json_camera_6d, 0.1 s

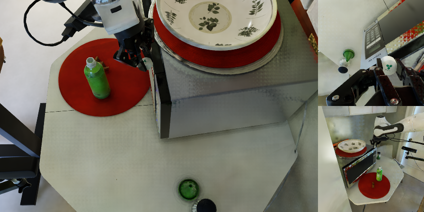R -34 -110 685, 28 54 80, 50 -79 36, 29. Camera 917, 0 -45 -89
{"arm": {"position": [-0.034, -0.110, 0.685], "rotation": [-0.818, -0.302, 0.489, 0.503, -0.787, 0.357], "gripper": 0.029}}

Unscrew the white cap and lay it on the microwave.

{"arm": {"position": [-0.002, -0.100, 0.681], "rotation": [-0.815, -0.286, 0.504, 0.500, -0.788, 0.360], "gripper": 0.000}}
